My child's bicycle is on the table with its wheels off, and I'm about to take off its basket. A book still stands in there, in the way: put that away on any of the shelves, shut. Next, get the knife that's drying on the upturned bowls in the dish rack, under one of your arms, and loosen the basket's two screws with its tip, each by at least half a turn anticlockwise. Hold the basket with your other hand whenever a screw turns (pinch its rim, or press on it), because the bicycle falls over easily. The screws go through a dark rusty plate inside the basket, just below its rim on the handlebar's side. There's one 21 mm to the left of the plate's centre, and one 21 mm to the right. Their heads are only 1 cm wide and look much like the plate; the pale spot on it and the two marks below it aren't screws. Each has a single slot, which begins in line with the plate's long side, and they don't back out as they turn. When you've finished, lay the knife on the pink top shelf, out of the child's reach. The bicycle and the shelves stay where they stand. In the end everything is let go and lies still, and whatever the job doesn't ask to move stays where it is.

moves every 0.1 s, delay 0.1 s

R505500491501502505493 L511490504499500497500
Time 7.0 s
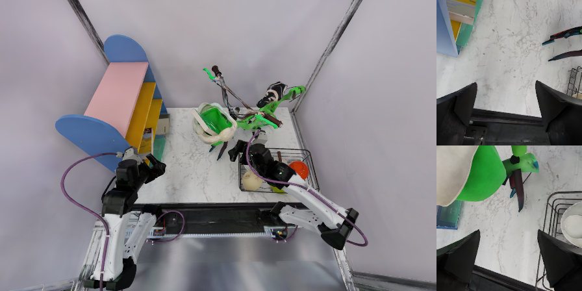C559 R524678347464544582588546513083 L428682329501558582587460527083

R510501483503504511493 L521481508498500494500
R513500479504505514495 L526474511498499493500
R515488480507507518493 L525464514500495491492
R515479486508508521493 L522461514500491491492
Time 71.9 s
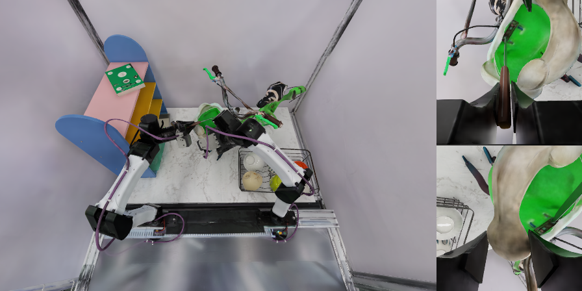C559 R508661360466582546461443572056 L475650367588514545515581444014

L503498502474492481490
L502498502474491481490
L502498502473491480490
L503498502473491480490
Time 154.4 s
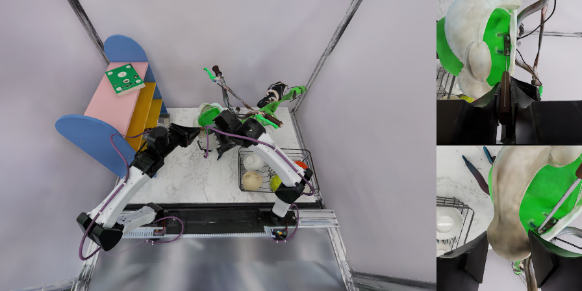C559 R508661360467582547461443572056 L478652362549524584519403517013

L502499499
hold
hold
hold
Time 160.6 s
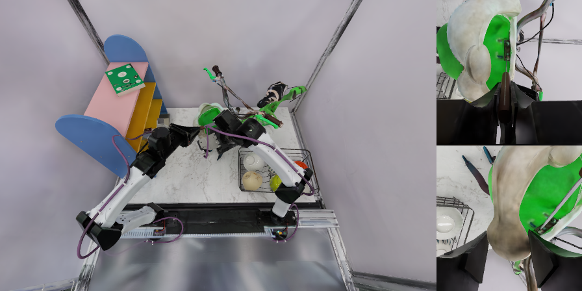C559 R508661360467582547461443572056 L477651362543524587519403518013

L500500500
L500500500501499501490
hold
hold
hold
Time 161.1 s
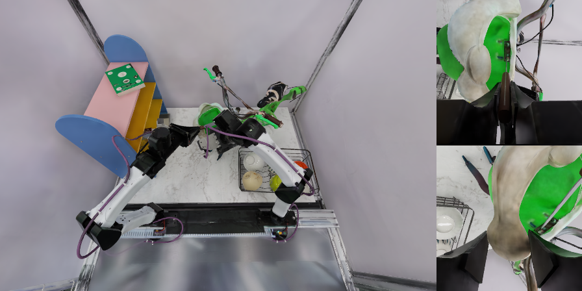C559 R508661360467582547461443572056 L477651362542524587519403518013

hold
hold
L503500498
L506500496
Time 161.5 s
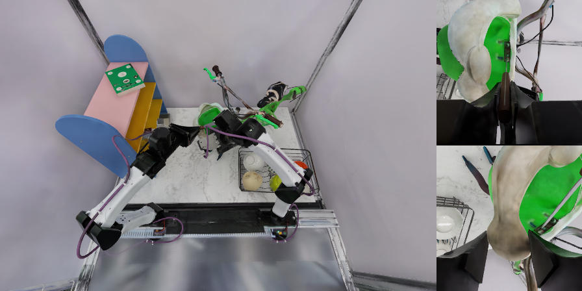C559 R508661360467582547461443572056 L477651362542524588519403518013

L505500496
L502500498
hold
hold
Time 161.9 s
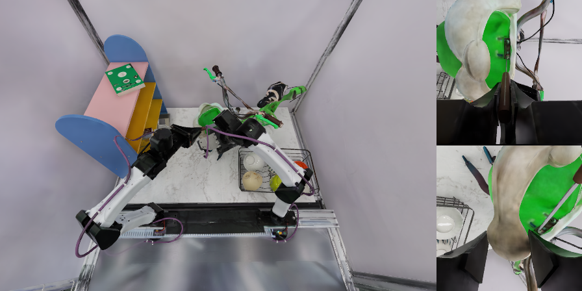C559 R508661360467582547461443572056 L479651361542524587520403517013

hold
L500500501
L500499502
L500500502
L501499502
L501499502
L501499502
L501500502
L501500502
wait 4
L501501500496499496490
L501502500492498492490
L501503499489496489490
L501504498487495487490
L501504497486494486490
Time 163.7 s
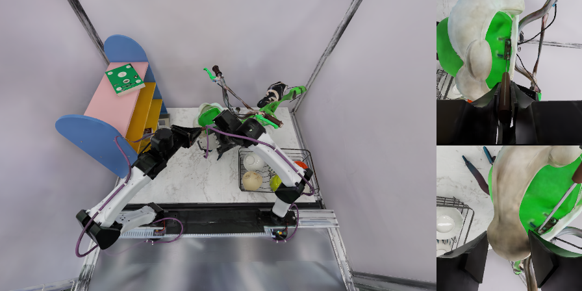C559 R508661360467582547461443572056 L479652362542526587514404523013

L501504497486493486490
L502504497486493486490
L502503496486493486490
L503503495486493487490
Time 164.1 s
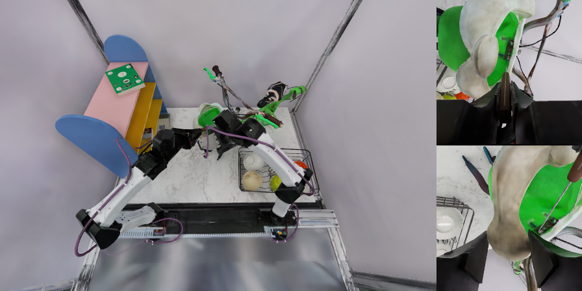C559 R508661360467582547461443572056 L479654361540531586500406534013

L504502494486493487490
L505501493488492489490
L505501492490492490490
L505500493492492492490
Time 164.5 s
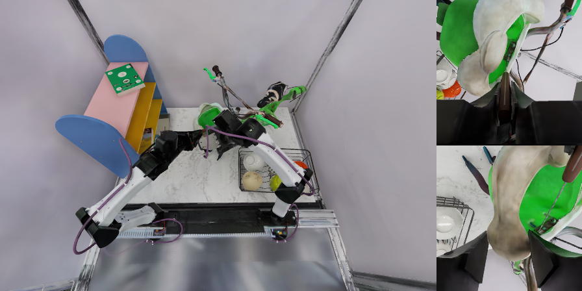C559 R508661360467582547461443572056 L480655359537536586488411543013

L503500495495495494490
L502499497496497496490
L501498498498499497490
L501498498
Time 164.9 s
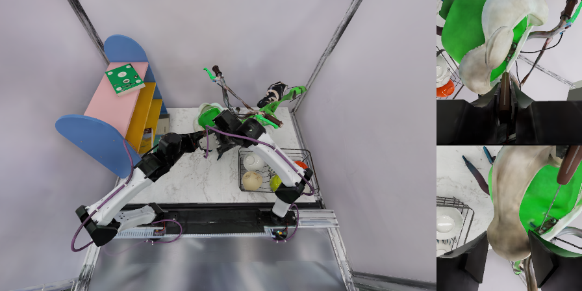C559 R508661360467582547461443572056 L480656358534538586481413546013

L502497498
L502497498
L501497498
L501497498
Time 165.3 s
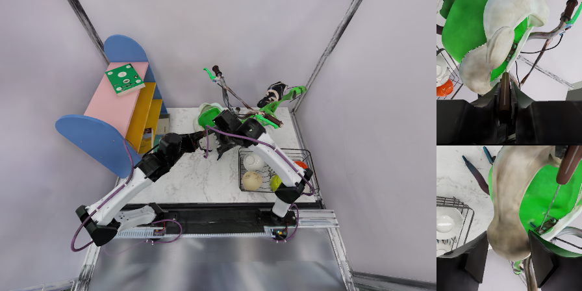C559 R508661360467582547461443572056 L481656358534539586480414547013

L501497498
L501497498
L501497499
L500498499
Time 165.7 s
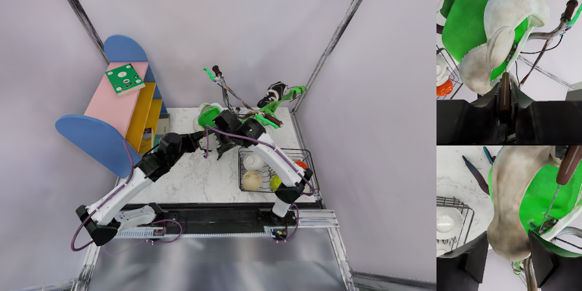C559 R508661360467582547461443572056 L481656358534539586480414547013

L500498499
L500498499
L500498499
L500498499
L500498499
L500498499
L500498499
L500498499
L500498499
L498498498
L496497497
L495497495
L493497494
L491497494
L489499496
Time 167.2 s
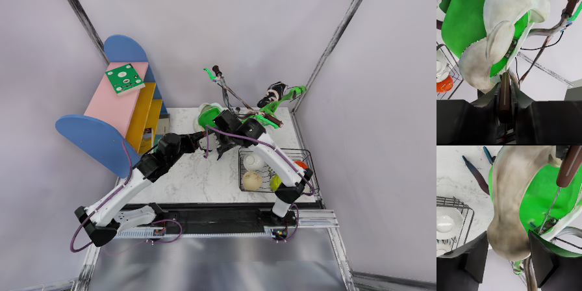C559 R508661360467582547461443572056 L481654356537538585479414548013

L485488496502496503490
L482479495504494504490
L478470497507492507490
L474469499509490510490
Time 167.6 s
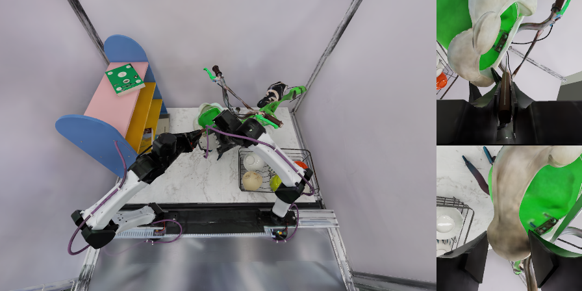C559 R508661360467582547461443572056 L479647355537533587476413543013

L471479507509489517490
L471489514509488523490
L472498521509487528490
L473504527508486531490
